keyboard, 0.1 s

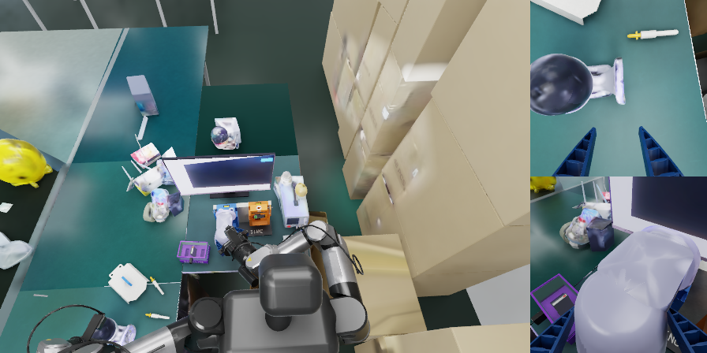R -180 1208 481, -58 49 65, 75 1 66, 87. L -607 1235 60, 6 97 24, 98 -1 -19, 41. Camera 1450, 0 83 55, 100 0 0

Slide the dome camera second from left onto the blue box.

R> d1 f2 w2 x17
